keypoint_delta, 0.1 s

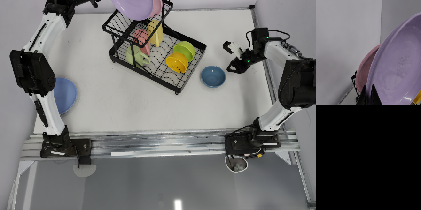R 323 915 583, -40 89 21, -67 -12 -74, 40. L -195 631 770, 84 10 53, 53 6 -85, 6. Camera 1009, -1 92 40, 100 2 0

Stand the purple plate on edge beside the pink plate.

R496509509484496504483490494 L504498504497482506503479496
